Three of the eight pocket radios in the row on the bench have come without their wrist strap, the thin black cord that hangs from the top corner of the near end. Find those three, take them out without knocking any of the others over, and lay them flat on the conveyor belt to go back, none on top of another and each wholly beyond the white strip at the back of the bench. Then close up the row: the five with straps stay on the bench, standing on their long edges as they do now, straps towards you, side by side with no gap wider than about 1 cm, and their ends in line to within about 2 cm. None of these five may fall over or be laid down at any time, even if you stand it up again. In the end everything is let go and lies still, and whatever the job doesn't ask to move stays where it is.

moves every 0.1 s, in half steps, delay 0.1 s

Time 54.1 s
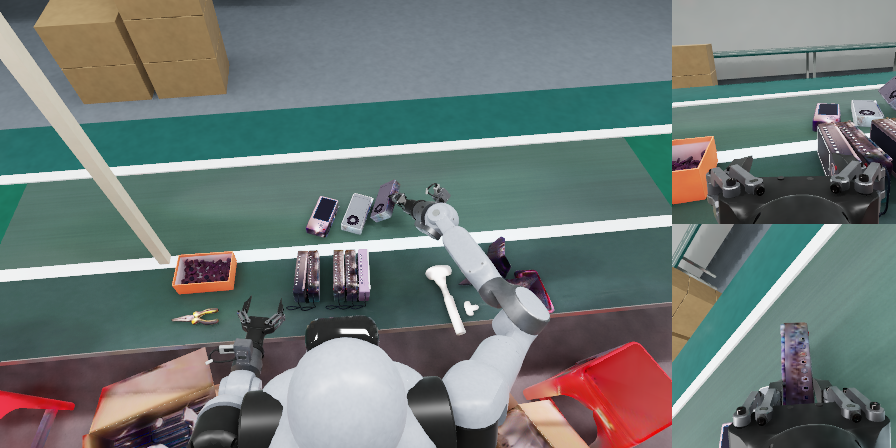C555 R540797479463559572568570478034e598737341 L438783382508528596600500492090e428757219

R505520509502502504514
R505512507502500502510
R510510501500500500528
R510512497500500500522
R509518495500500500516
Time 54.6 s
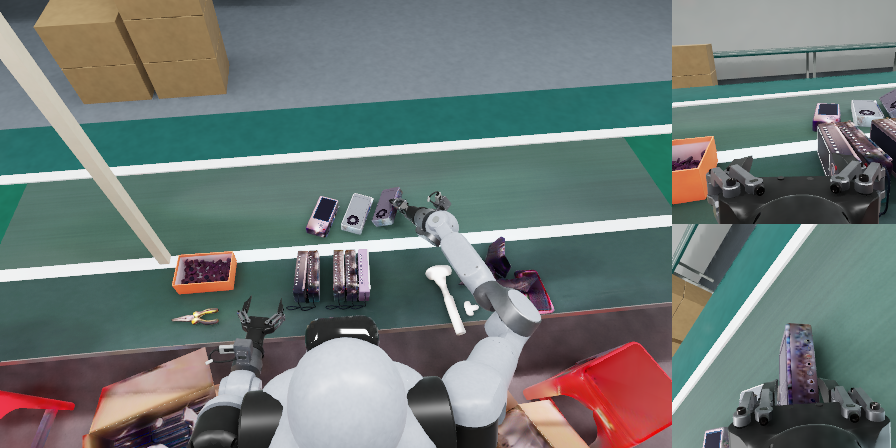C555 R542802481463557573567571478052e596740341 L438783382508528596600500492090e428757219

R515528494500500500505
R523524492
R527516491
R527496493
R523484492
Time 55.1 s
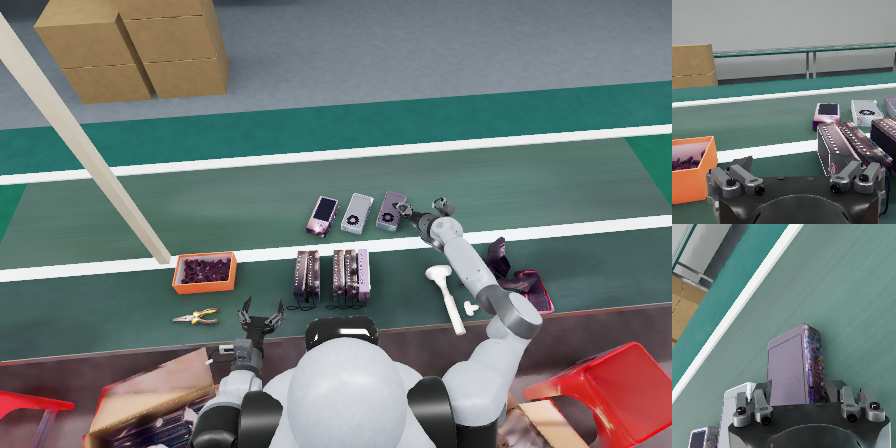C555 R546807479463557573567571478060e597741339 L438783382508528596600500492090e428757219

R509484495
R500490498
R496496500
R498496500
R498496500
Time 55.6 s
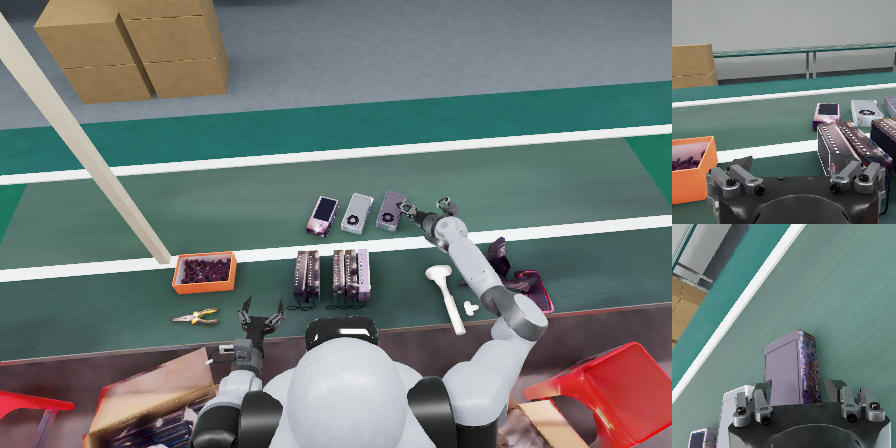C555 R549805478463557573567571478060e599740338 L438783382508528596600500492090e428757219

R498496500
R498496500
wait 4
R498484498
R497466494
R481436470499496494500
R466414446499494486500
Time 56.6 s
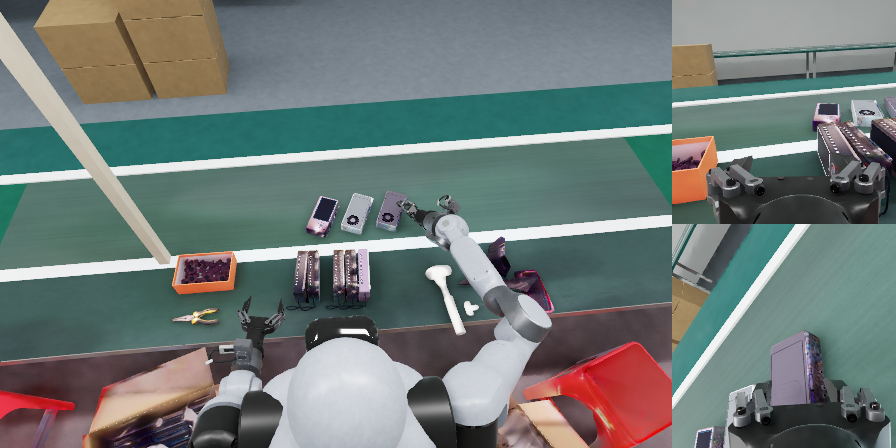C555 R549801476464559573568570477060e601738337 L438783382508528596600500492090e428757219

R442412419499486476494
R426428398496482465494
R420446385494478459486e520488486
R414456380497476455488e504498496
R418474379495476455486
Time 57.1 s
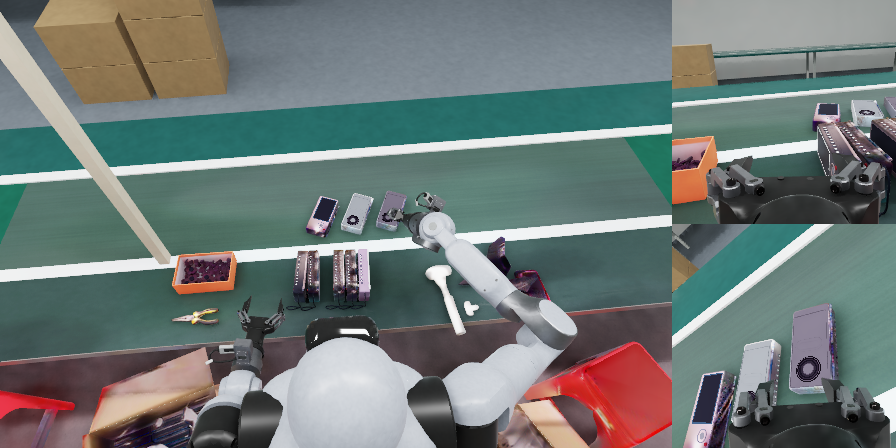C555 R536784451478573565589542484050e609733333 L438783382508528596600500492090e428757219

R419484377493476455491
R419496377495478457494
R417506376496478459500
R424524385495482469500
R431532396496488479500
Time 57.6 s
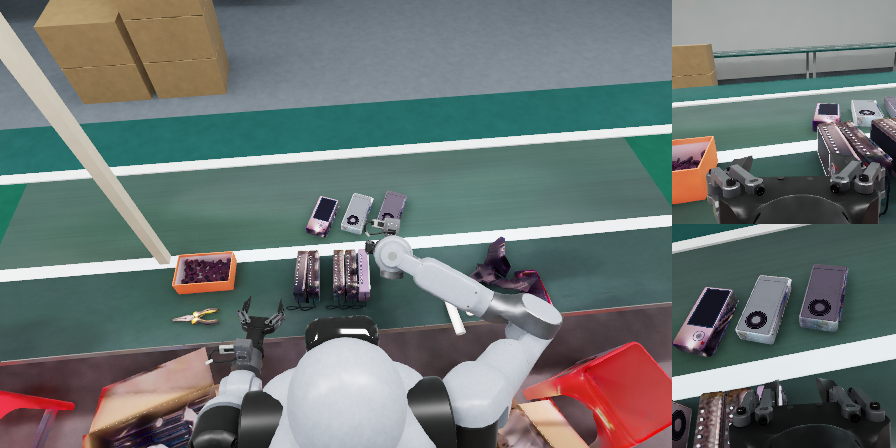C555 R518785420496581558600505499043e604735337 L438783382508528596600500492090e428757219

R457536429499494490500
R469536454
R490520483e500494504
R493508491e501488508
hold
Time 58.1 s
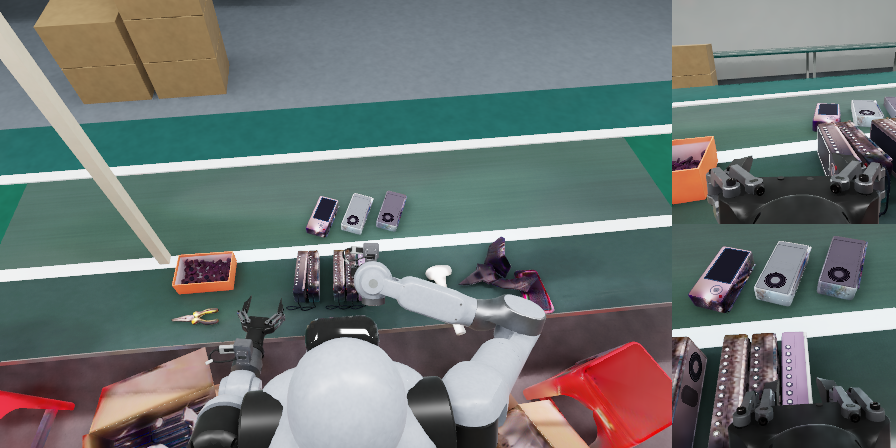C555 R512791410499582558600501501043e599738339 L438783382508528596600500492090e428757219

hold
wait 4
R498510500
R496518500
R500520500
R500516500e503486508
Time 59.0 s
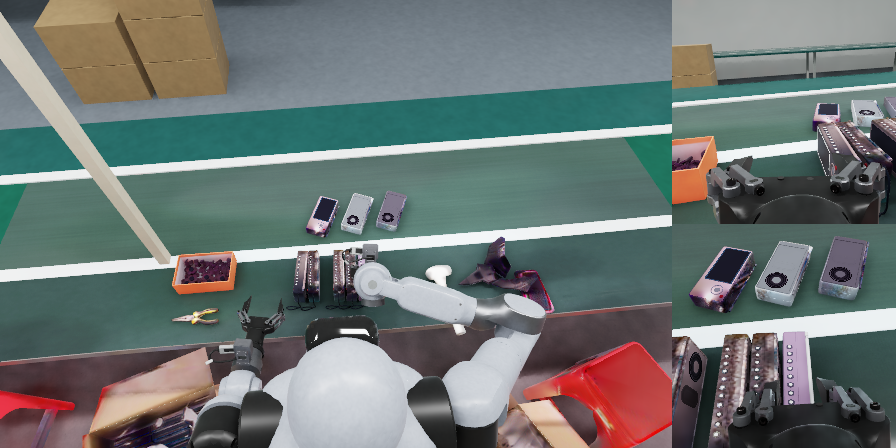C555 R511793410498581558600501501043e599738340 L438783382508528596600500492090e428757219

R502510500e505480511
R504506502
R502508500
R502510502
R502514502e503488506
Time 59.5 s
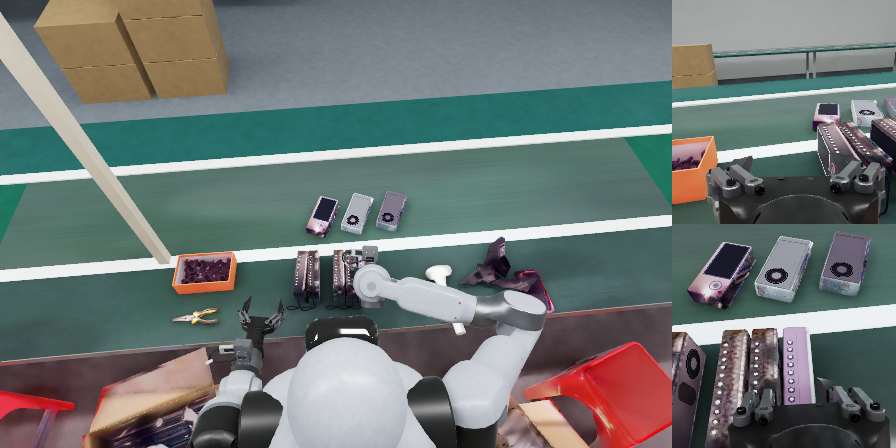C555 R511795410498581558600501501043e600736341 L438783382508528596600500492090e428757219

R502520500e503488508
R502514498498498498460
R502508498498500500460
R500502500500500500468
R500502500500500500468
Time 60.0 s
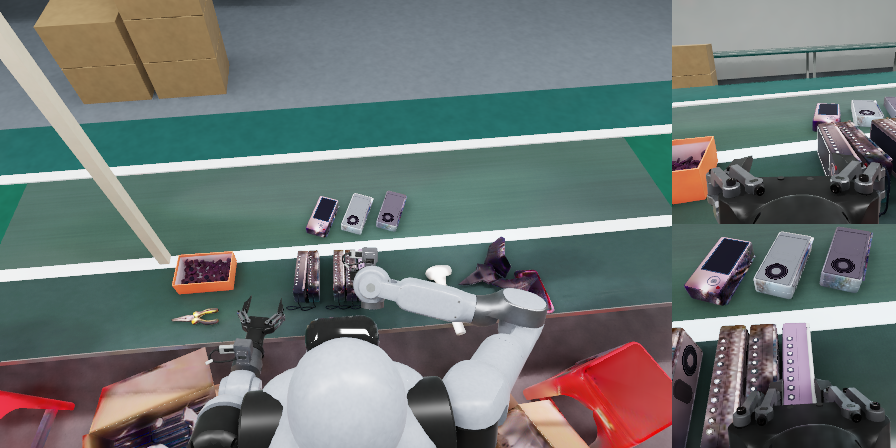C555 R511797410498582558600501502034e601734341 L438783382508528596600500492090e428757219

R500502500500500500468
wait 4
R500498502499500508490
R500494502500502518490
R494494499500502520490
R488492497500502518490
R466492498499500512490
R450494499
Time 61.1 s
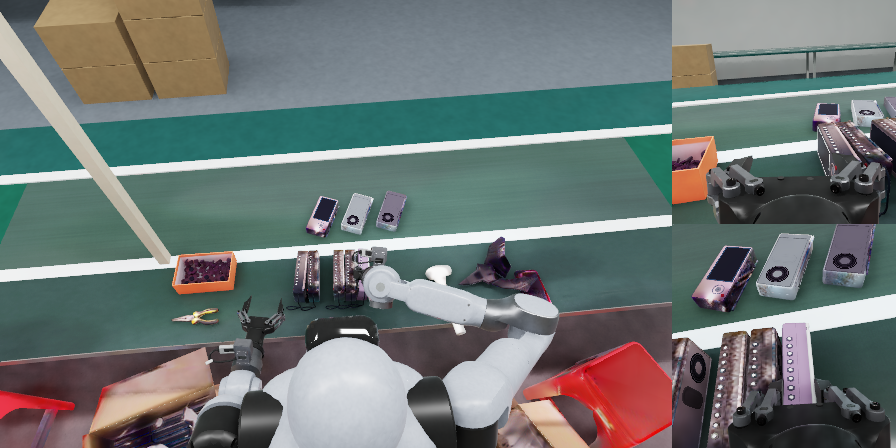C555 R511797410490581558599513500034e604734338 L438783382508528596600500492090e428757219

R436494497
R434494495
R444494496
R452492499
R462494500
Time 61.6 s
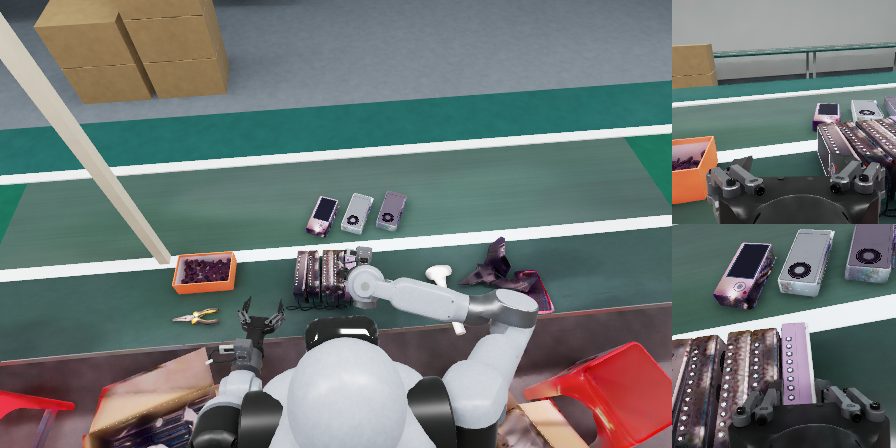C555 R499797410489581557599514500034e596737343 L438783382508528596600500492090e428757219

R466494498
R476494497
R482492498e493490511
R484492498e497490510
R486492499
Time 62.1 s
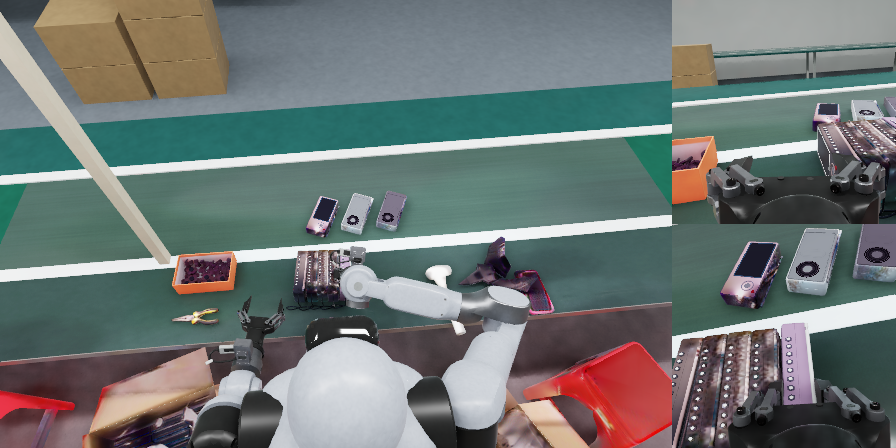C555 R496797410490581557599513499034e592738345 L438783382508528596600500492090e428757219

R486494499
R486494499
R486494499
R486494499
R486494499
R486494499
R486494499
R486494499
R486494499
R478492498
R470492497
R472492497
R482494498
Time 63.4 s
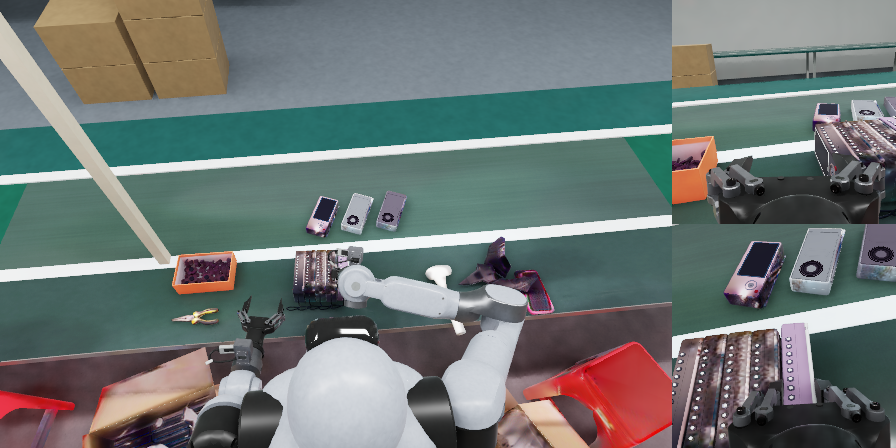C555 R494796410489581557599514500034e591738346 L438783382508528596600500492090e428757219

R490494499
R490494499
R490494499
R490494499
R490494499
R492496499
R496496500
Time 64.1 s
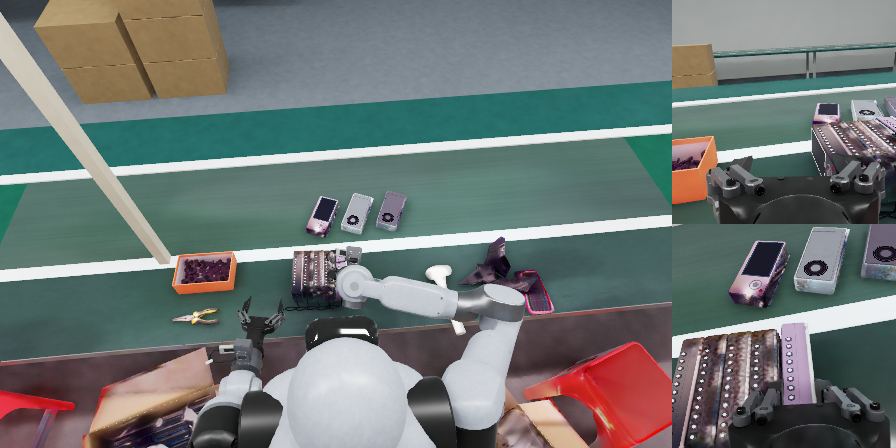C555 R493796410488581557599514500034e591738346 L438783382508528596600500492090e428757219

hold
hold
hold
R504500500502500500514
R506502501502500500506
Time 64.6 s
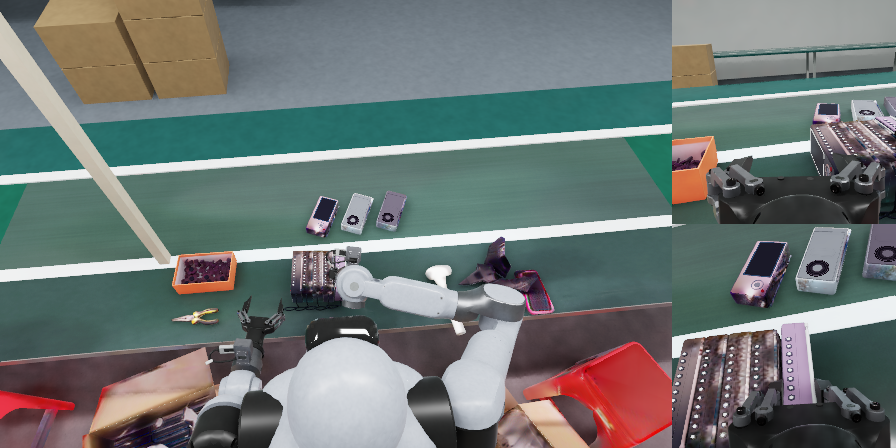C555 R492796410488581557599515500034e591738347 L438783382508528596600500492090e428757219

R508504501500500498505
R514510501
R514496501
R518482502
R520460502
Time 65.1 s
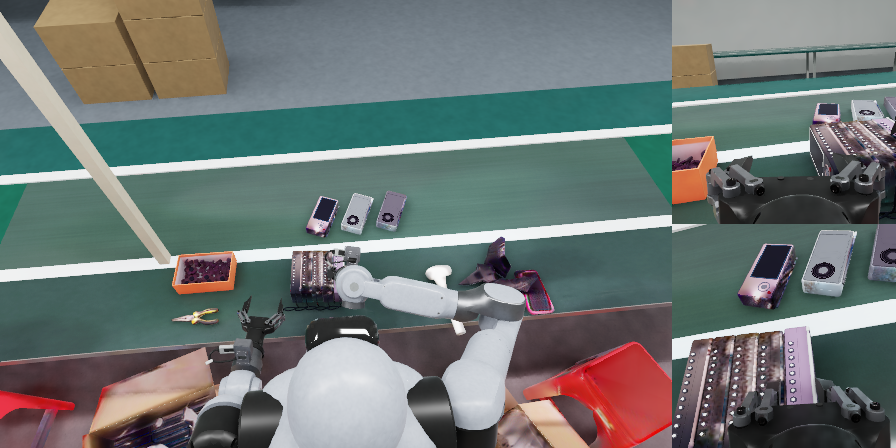C555 R491792409486580558599516502039e592735347 L438783382508528596600500492090e428757219

R524446499e512462515
R547426477500504498532e538450506
R569414457500504496532
R583428438500502496540
R584442433500502498527
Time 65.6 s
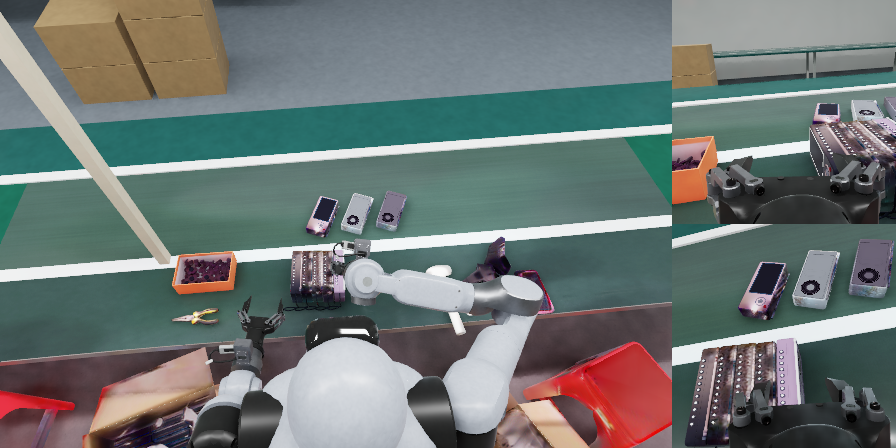C555 R499775403486581558599516501068e598727347 L438783382508528596600500492090e428757219

R570472445498502496517e564448467
R550484465500502496507e544448481
R534498486
R521508496
R516510502
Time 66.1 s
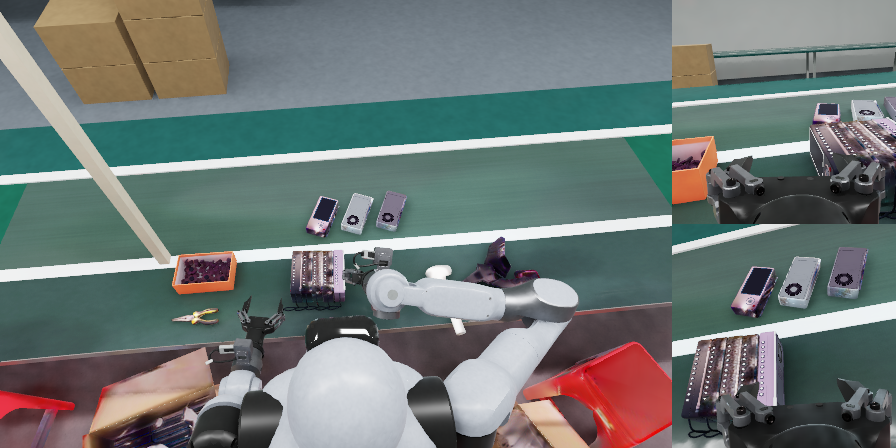C555 R508768393486580558599516502088e609718342 L438783382508528596600500492090e428757219

R516510502
R516510504
R516510504
R514508501
R510506501
R506504501
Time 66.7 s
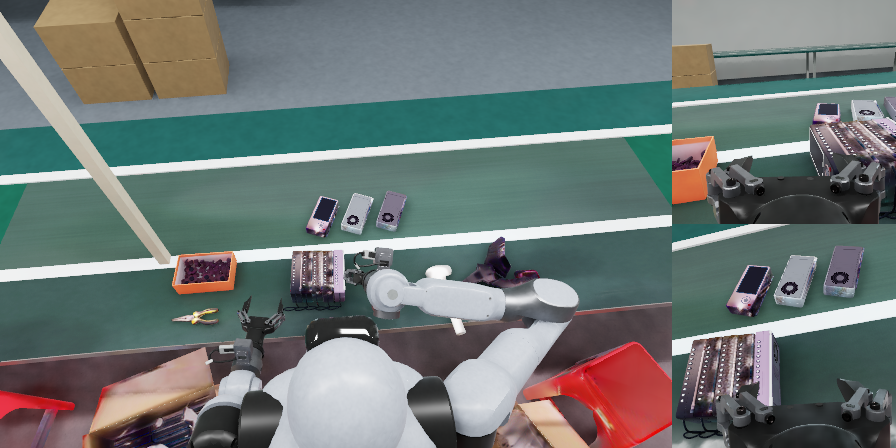C555 R510769393488581558599515501088e610718341 L438783382508528596600500492090e428757219

R502502500
hold
hold
hold
hold
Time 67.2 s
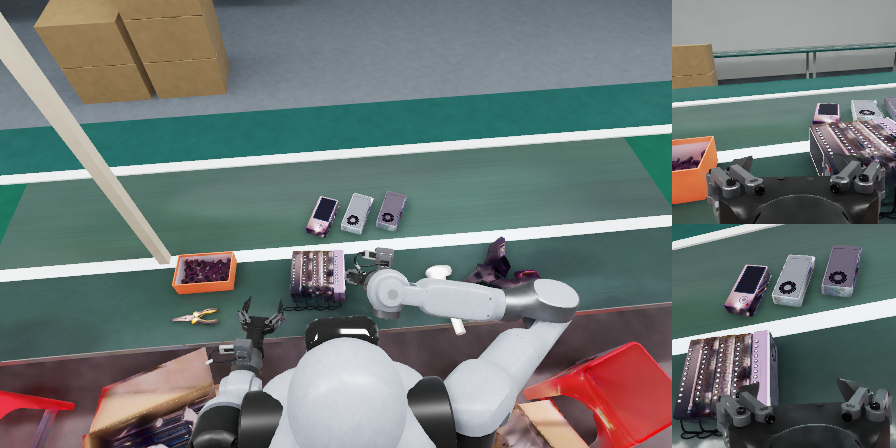C555 R510769393488581558599515500088e610718341 L438783382508528596600500492090e428757219

hold
hold
hold
hold
hold
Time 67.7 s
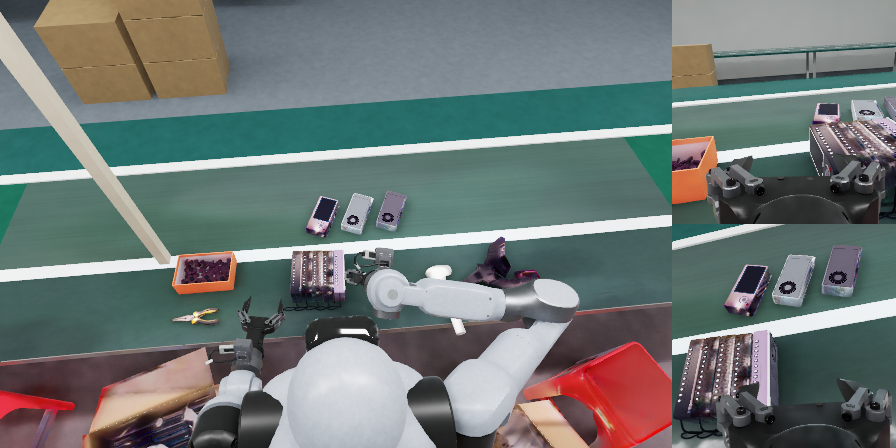C555 R510769393488581558599515500088e610718341 L438783382508528596600500492090e428757219

hold
hold
hold
hold
hold
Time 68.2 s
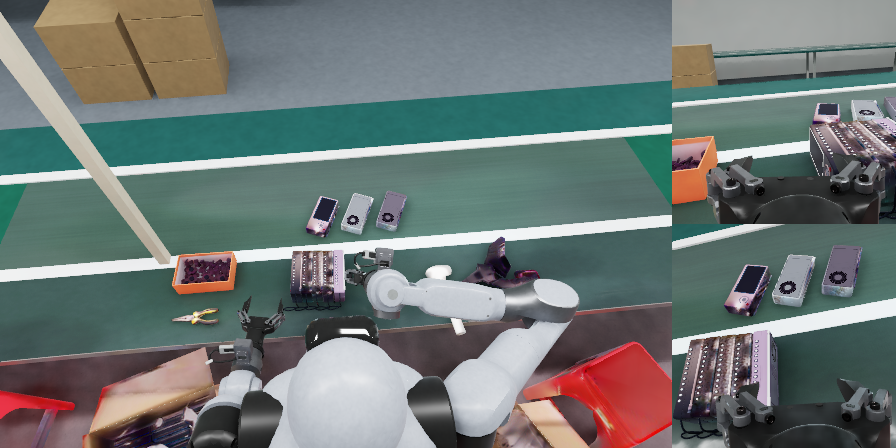C555 R510769393488581558599515500088e610718341 L438783382508528596600500492090e428757219

done
